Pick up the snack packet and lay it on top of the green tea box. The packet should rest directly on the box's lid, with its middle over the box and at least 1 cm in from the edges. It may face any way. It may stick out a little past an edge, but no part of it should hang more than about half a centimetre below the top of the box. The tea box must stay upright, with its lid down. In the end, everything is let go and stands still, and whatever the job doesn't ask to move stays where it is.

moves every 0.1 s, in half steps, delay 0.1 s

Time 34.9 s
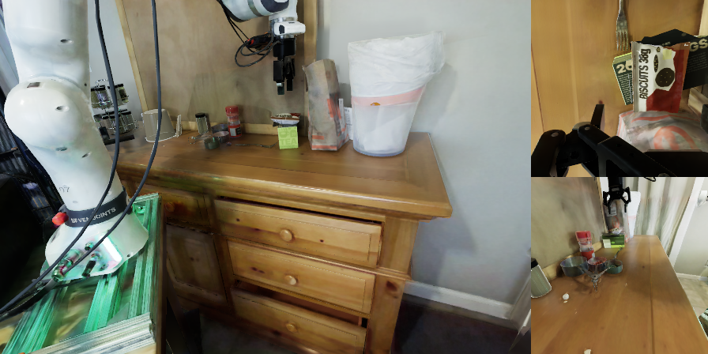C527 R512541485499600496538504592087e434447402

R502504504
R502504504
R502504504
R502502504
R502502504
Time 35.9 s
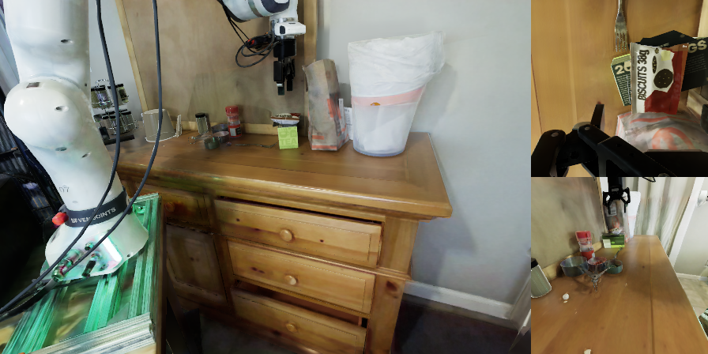C527 R512541486498600497538504592087e434447402

hold
hold
hold
hold
hold
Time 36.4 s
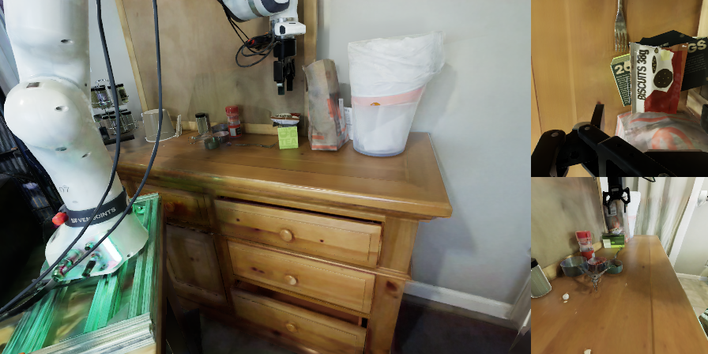C527 R512541486498600497538504592087e434447402

hold
hold
hold
hold
hold
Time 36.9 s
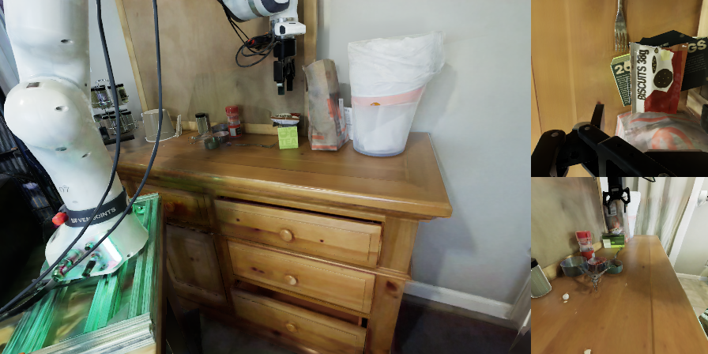C527 R512541486498600497538504592087e434447402

done
